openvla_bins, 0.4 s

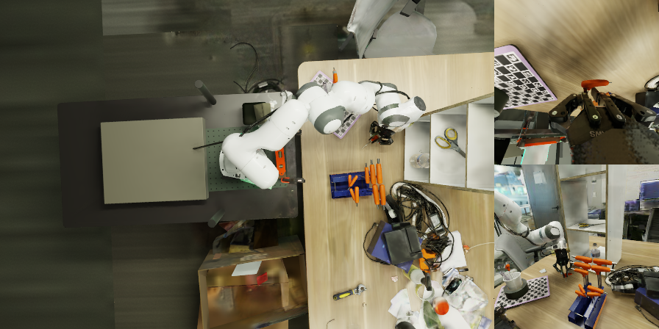R 604 -119 1913, -29 36 89, 64 76 -10, 13. Camera 1996, -4 1 -100

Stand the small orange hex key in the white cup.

128 128 129 128 127 128 0
